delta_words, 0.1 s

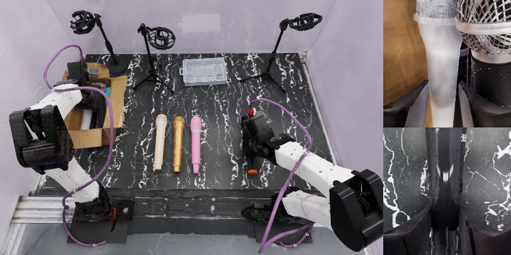R 213 805 355, 1 85 53, 100 -1 0, 33. L -434 756 525, -31 83 46, 94 33 5, 38. Camera 834, -1 87 49, 100 2 0

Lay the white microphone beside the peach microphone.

R right 1 near 1 tipaway 0 close 33 L left 1 down 6 near 4 tipnear 1 close 4
